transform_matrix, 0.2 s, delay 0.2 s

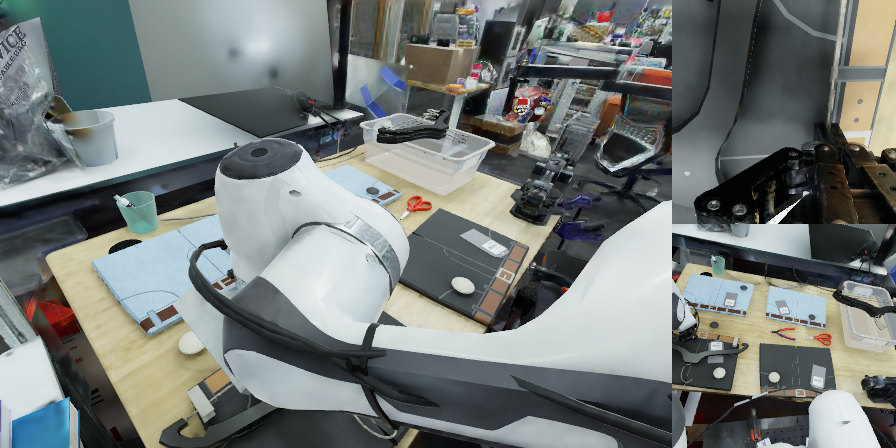R 520 373 36, 8 -15 -98, 98 -19 11, 5. Camera 308 608 481, 42 -71 -56, -83 -55 7
matrix: 0.200 0.976 0.082 0.520 0.970 -0.186 -0.154 0.373 -0.135 0.110 -0.985 0.036; gripper: 0.005

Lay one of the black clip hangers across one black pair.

matrix: 0.201 0.976 0.079 0.518 0.970 -0.187 -0.158 0.371 -0.139 0.108 -0.984 0.036; gripper: 0.000
